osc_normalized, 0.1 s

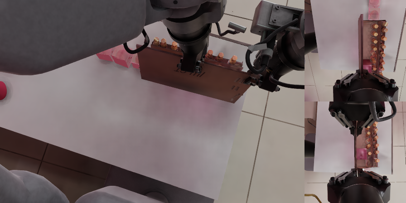R 371 -81 245, -5 16 -99, 100 5 -4, 4. L 366 16 239, -3 -23 -97, 100 3 -4, 4. Camera 146 36 850, 20 9 -98, 31 -95 -2

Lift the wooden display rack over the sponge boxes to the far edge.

[0.071, 0.008, -0.003, 0.002, 0.008, -0.005, 1.00, 0.079, 0.011, -0.002, 0.004, 0.009, -0.010, 1.00]
